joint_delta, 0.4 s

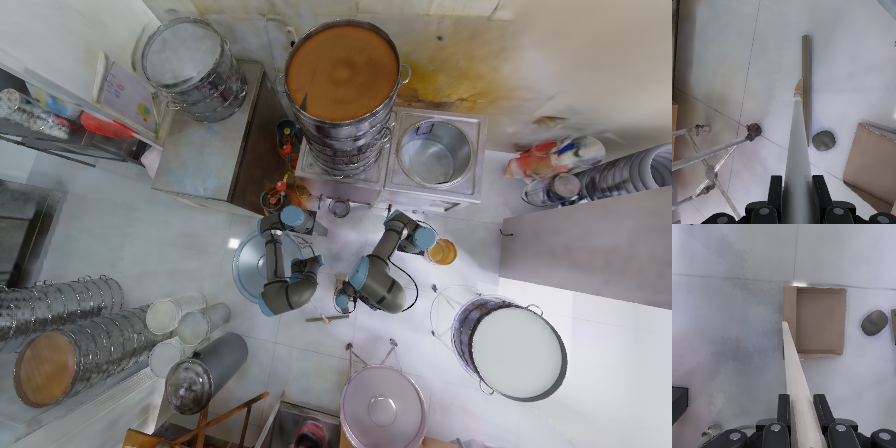R joints -297 -137 -116 -17 90 -123, -408 6 -73, -1 -2 -100, -100 -10 1, 19. L joints 119 -155 -131 51 85 99, -522 248 -81, -54 -16 -83, 79 25 -56, 22. Camera -115 -9 1318, 11 11 -99, 18 -98 -9

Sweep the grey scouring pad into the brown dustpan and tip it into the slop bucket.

R495486508511504489482 L528514474490483533478
